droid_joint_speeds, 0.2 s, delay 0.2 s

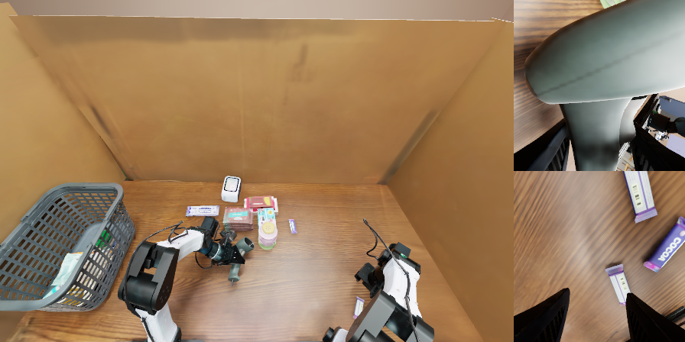R joints -43 83 54 -60 -3 8, 185 -415 95, 6 -1 -100, -79 -61 -4, 51. L joints -12 105 57 -37 48 -7, 278 58 73, -11 -74 -67, -6 -67 74, 50. Camera -45 -14 913, 71 0 -71, 1 -100 1

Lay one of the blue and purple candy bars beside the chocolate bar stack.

[-0.38, 0.31, 0.18, 0.11, 0.03, 0.16, 0.50, 0.00, 0.00, 0.00, 0.00, 0.00, 0.00, 0.57]
